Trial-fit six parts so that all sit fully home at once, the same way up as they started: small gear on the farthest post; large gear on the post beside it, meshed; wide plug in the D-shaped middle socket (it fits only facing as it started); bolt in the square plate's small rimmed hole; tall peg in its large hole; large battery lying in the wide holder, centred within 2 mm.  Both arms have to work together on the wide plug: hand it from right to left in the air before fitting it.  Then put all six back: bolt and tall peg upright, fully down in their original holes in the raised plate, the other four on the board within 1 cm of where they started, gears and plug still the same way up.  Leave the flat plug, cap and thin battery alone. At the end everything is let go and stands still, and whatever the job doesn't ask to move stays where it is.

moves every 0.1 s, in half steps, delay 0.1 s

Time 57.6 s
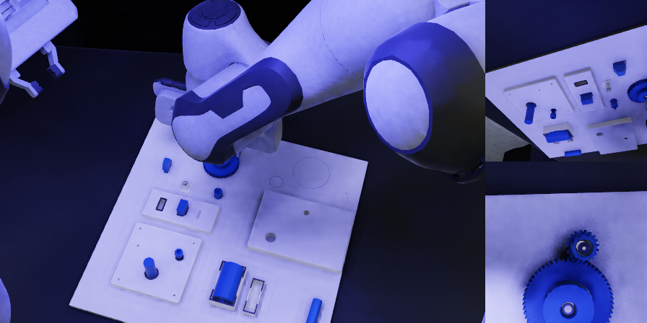C558 R486723401499600494595499467048e545598334 L428682398556570457560501580028e429584323

R454484407482498507494
R452484399481498506500
R449480396480498507500
R449482396480498507500
R451484394481498509494
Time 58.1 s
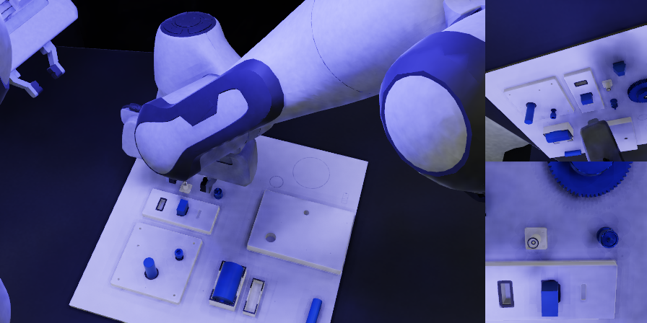C558 R474718377494597478595499470041e545593327 L428682398556570457560501580028e429584323

R452482396482500507494
R456482403482500507500
R457484410484498506500
R470490438488498505500
R482492460491500502500
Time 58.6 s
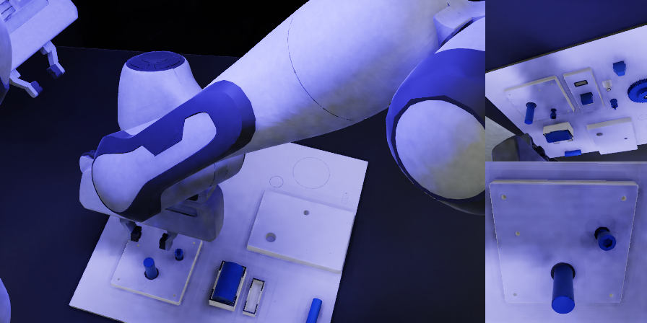C558 R462715352489592463596500471034e543590323 L428682398556570457560501580028e429584323

R495494485
R498496494
hold
hold
R500514503
R502530506
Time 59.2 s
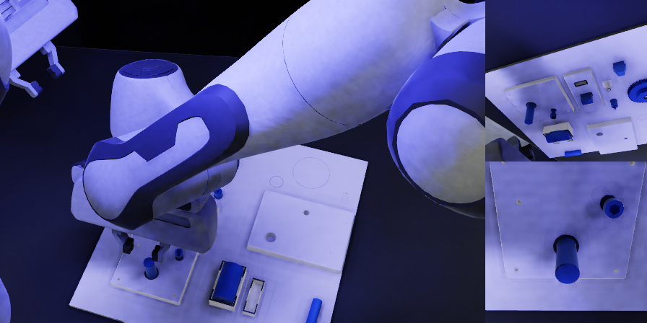C558 R460714349489591461596499471034e542591323 L428682398556570457560501580028e429584323

R502556509
R500570506
R497564503
R497554503
R498534504501500502490
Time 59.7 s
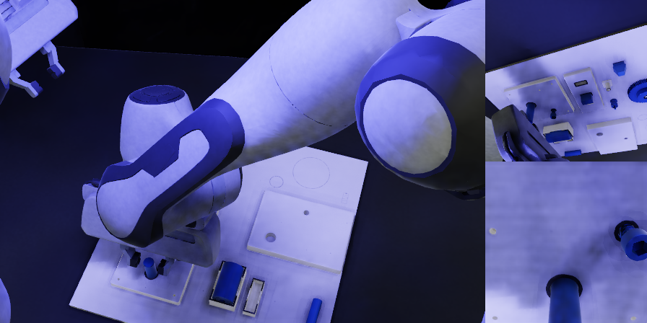C558 R461729349489591460596500471034e540598331 L428682398556570457560501580028e429584323

R498524501501500502490
R498510501
R500504500502500499505
hold
hold
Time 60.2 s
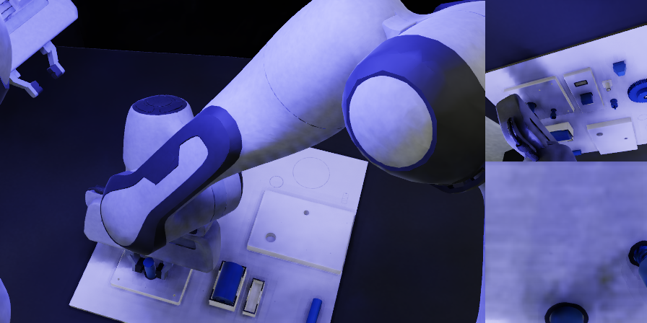C558 R461733350488591461596500471023e538601334 L428682398556570457560501580028e429584323

hold
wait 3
R500500500500500500490
R500500500500500500490
hold
hold
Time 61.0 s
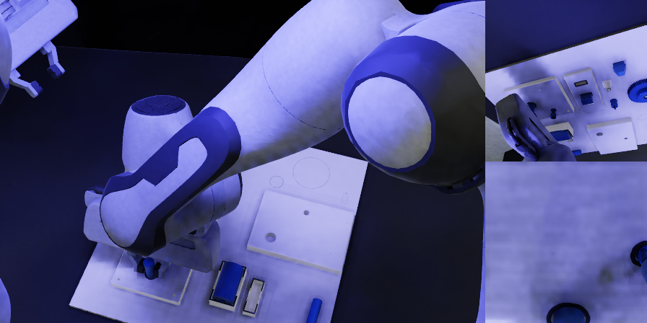C558 R460733350488591461596500471016e538600333 L428682398556570457560501580028e429584323

hold
R502486499500500500484
R503472497500500500484
R511446501497500497484
R520432504496500495490
R547450515496500493490
R571476521496500493490
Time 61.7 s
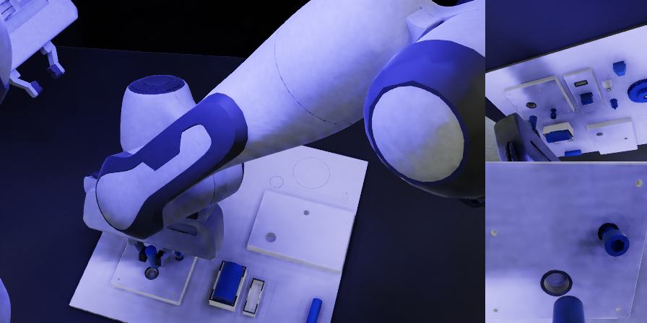C558 R463722351491592461596497471016e542594328 L428682398556570457560501580028e429584323

R601500529495500491490
R614500536495500491490
R616498537496498490490
R615498535496498490490
R596502528498500491490
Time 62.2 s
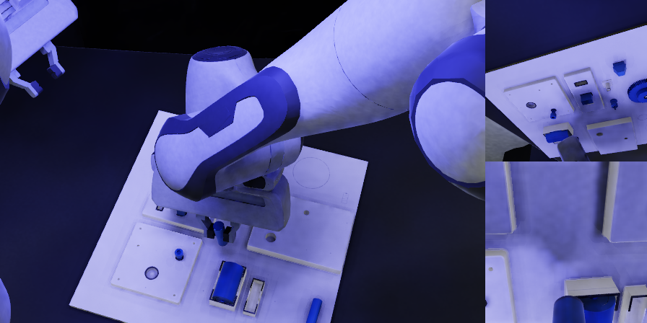C558 R490721359499591458595487471016e549589323 L428682398556570457560501580028e429584323

R580500526498500494490
R548516516498498494490
R530530514496498493490
R509538508
R501536504
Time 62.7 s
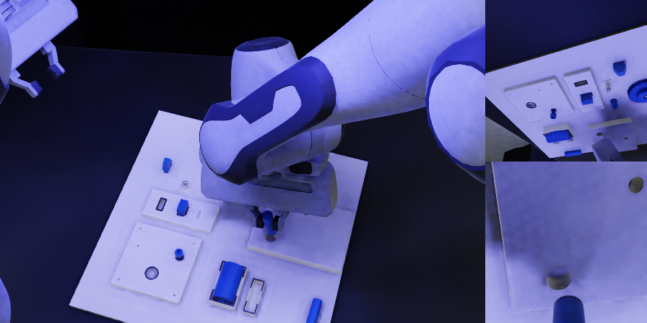C558 R506725364505589456594481472016e553589325 L428682398556570457560501580028e429584323

R498518501
R499506498
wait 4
R498504501
R498510501
R498512501
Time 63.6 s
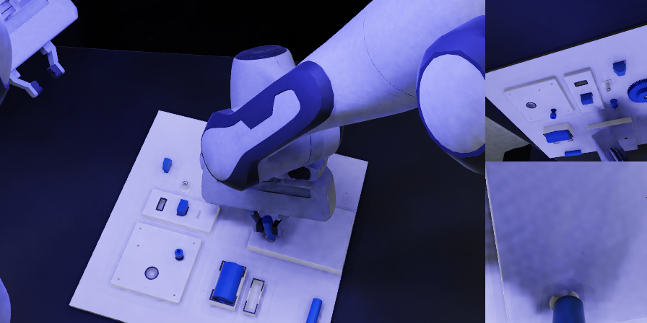C558 R506728365505589456594481472016e553592328 L428682398556570457560501580028e429584323

R498510501
R497504503
R495502504
R495504504
R495504504501500502490
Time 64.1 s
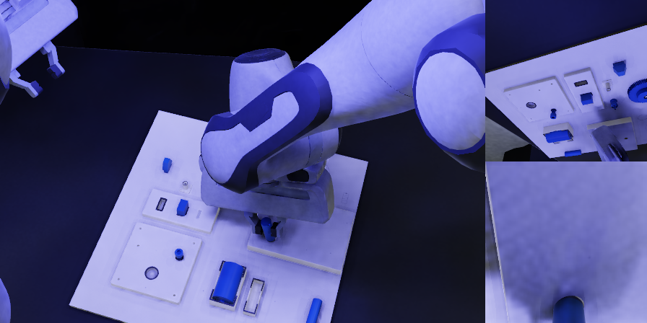C558 R505730364505589455594480472016e553592329 L428682398556570457560501580028e429584323

R497504503505500512490
R501506502507502523490
R501508502509502526490
R501510502507500520490
R501510502503500513490
R501512502502502511490
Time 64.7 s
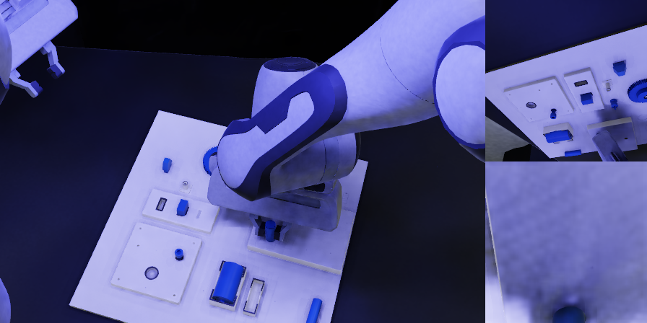C558 R506732364492591460596496472016e556592329 L428682398556570457560501580028e429584323

R498510501501502507490
R498504501
R500500500
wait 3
R500500500500500500509
hold
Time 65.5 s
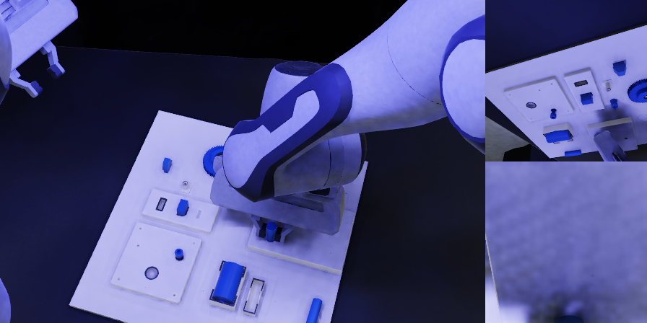C558 R506733364488591461596500471016e557592330 L428682398556570457560501580028e429584323

R500500500500500500516
R500498500500500500516
R500482500500500500511
R500466500
R500440497502500499500
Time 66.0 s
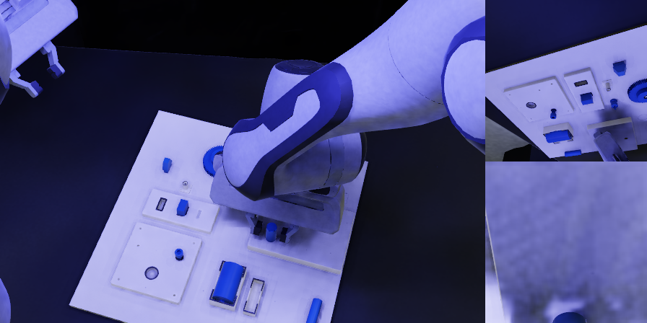C558 R506731365488591461596500471033e557591328 L428682398556570457560501580028e429584323

R498426494503500497500
R482440473509498498500
R468462454511498498500
R451486428515500495507
R445488421516502494507
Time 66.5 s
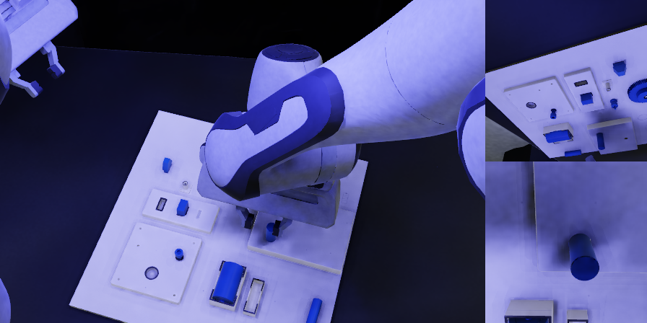C558 R502718358491594467596500472033e554582312 L428682398556570457560501580028e429584323

R441486419517500496508
R444486424516500497500
R463492448511500498505
R475494468507500499500
R492498491
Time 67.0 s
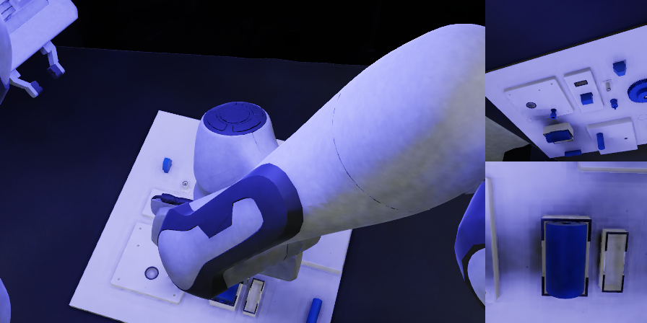C558 R489715341494598480596500472041e548578298 L428682398556570457560501580028e429584323

hold
hold
hold
R501514504
R502528511
R504558517
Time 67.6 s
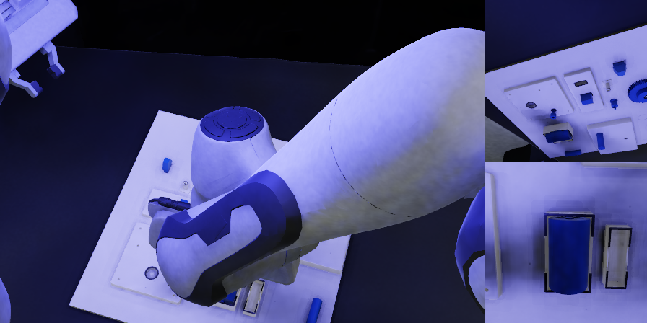C558 R489716340494598480596500472041e547579299 L428682398556570457560501580028e429584323

R504576523499502498500
R502572514
R498556507
R497532503
R497524500
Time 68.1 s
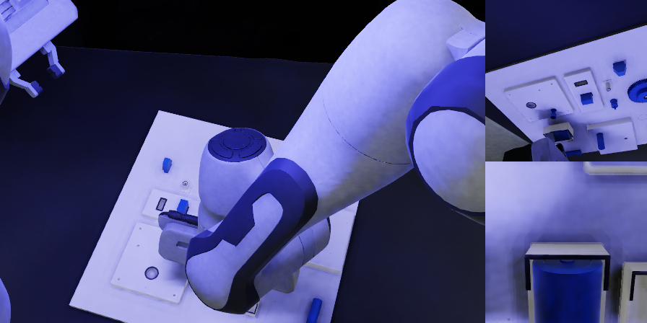C558 R490731343494598480596500471041e546587319 L428682398556570457560501580028e429584323

R500512503
R500506503
hold
hold
hold
R500500500500500500487
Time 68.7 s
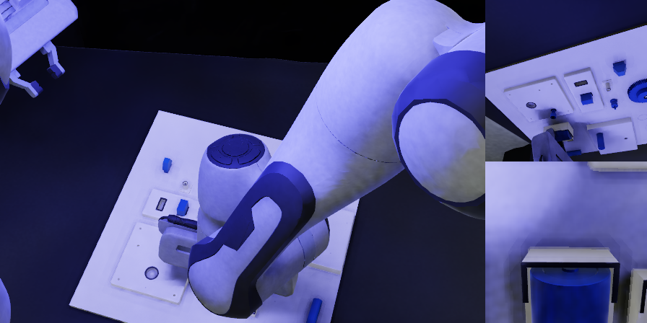C558 R489734343494598480596500471041e545588321 L428682398556570457560501580028e429584323

R500500500500500500487
R500500500500500500494
hold
hold
hold
R500488500500500500468
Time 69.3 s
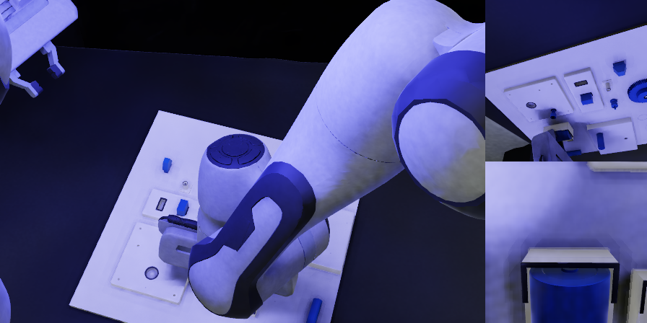C558 R489734343494598480596499471032e545588320 L428682398556570457560501580028e429584323

R500474500
R502458499
R500452497
R519452491
R537454484498498501490
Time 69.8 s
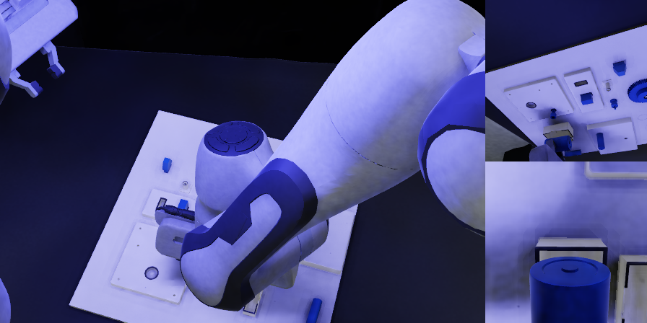C558 R489726343495598480596499471032e547584313 L428682398556570457560501580028e429584323

R564472476
R574490470500496500490
R577510470
R571516475
R544538483500498503490
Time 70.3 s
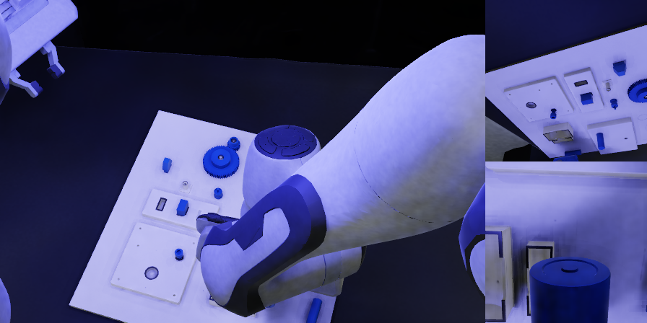C558 R506722338495598480596499473032e549578299 L428682398556570457560501580028e429584323

R522556492
R503554500
R503540503
R498516504
R496510498
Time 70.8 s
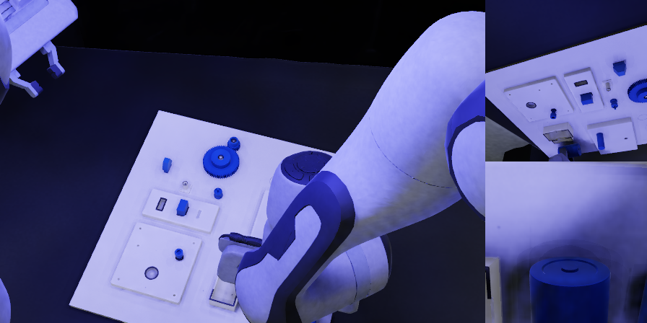C558 R510733336494598479597500474032e552583313 L428682398556570457560501580028e429584323

R500506500
R503504503
hold
hold
hold
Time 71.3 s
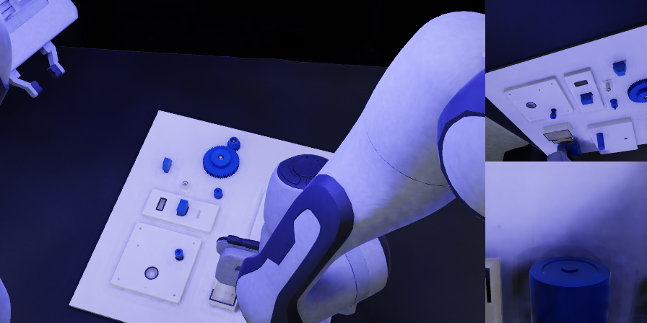C558 R510734336494598479597500474032e551583314 L428682398556570457560501580028e429584323

hold
R500500500500498500509
hold
R502500499500500500514
R502498499500500500512
R500484500500500500508
R498468501
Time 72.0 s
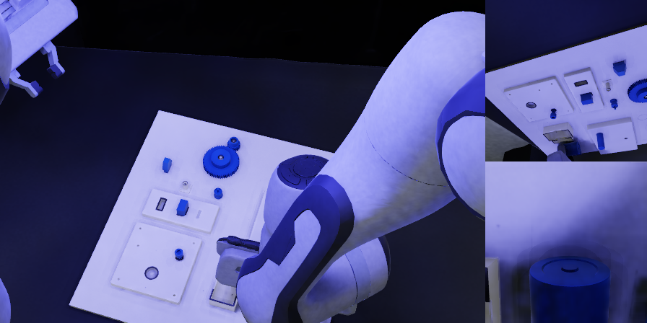C558 R510734336494598479597500474045e551583313 L428682398556570457560501580028e429584323

R493446504496502501500
R485436505491502502500
R459448517489500502495
R441468527489500502495
R419484538485502505494
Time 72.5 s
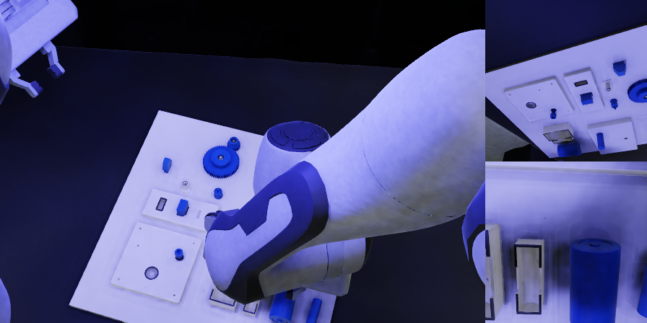C558 R504721339493596475596500474038e550578300 L428682398556570457560501580028e429584323

R413486546481502506500
R403478550481502503500
R402478548483502502500
R413480543486500502494
R422484538487500503494
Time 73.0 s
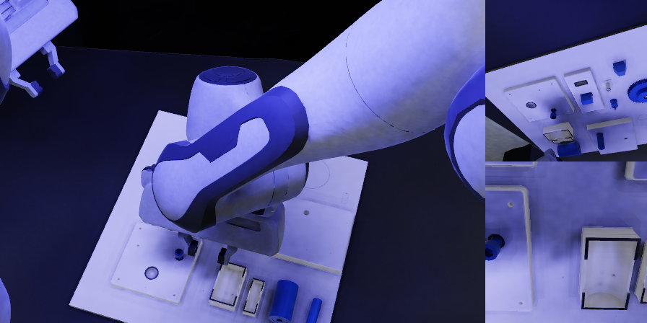C558 R481717350488591461596500472033e552585318 L428682398556570457560501580028e429584323

R445488529490500504500
R463492519493500501500
R487496506
R496496501
hold
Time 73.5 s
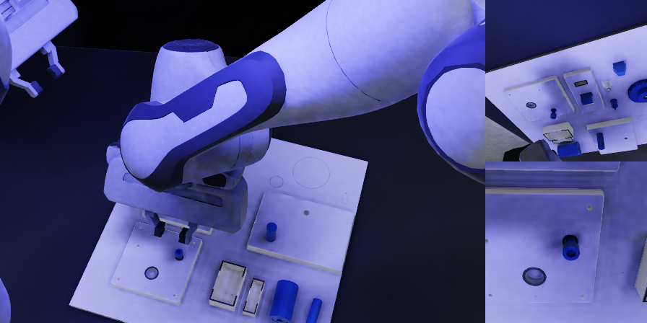C558 R470715355486588455596500471028e550591327 L428682398556570457560501580028e429584323

hold
hold
R503512503
R503528503
R502558506
R501576507
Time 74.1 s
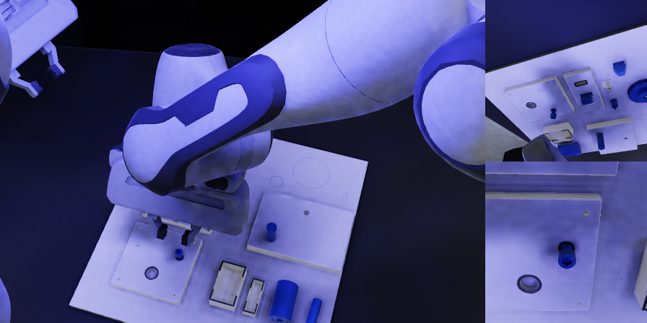C558 R471719356487588455596500471028e549593329 L428682398556570457560501580028e429584323

R498570507
R497554505
R495530504503500500492
R497520503503500500492
R498510501
